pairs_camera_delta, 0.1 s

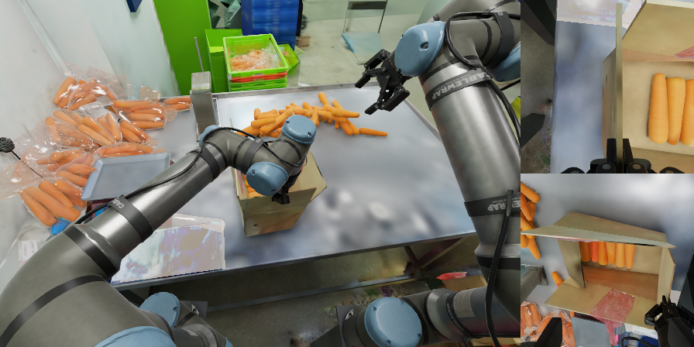R 273 -198 651, -44 43 79, 12 90 -42, 88. L 48 76 787, -15 56 81, -20 -82 53, 6. Camera 935, -1 -64 -77

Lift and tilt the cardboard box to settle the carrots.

R: position x=+0 y=+0 z=+0 grip=-1 | L: position x=+1 y=+11 z=+6 rotation rx=+2.1 ry=-0.3 rz=+0.3 grip=-6
